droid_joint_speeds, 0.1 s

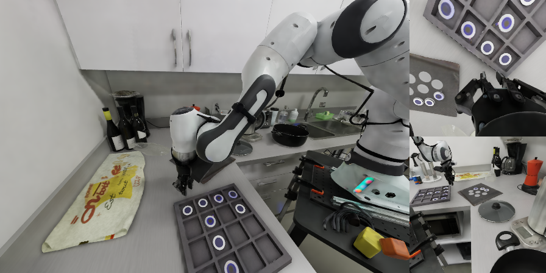R joints 27 51 7 -93 -9 142 36, 561 380 51, -2 0 -100, -5 100 0, 36. Camera 299 654 498, 49 -74 -46, -83 -56 2

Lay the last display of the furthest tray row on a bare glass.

[0.13, 0.12, 0.04, 0.06, -0.05, 0.06, -0.05, 0.59]
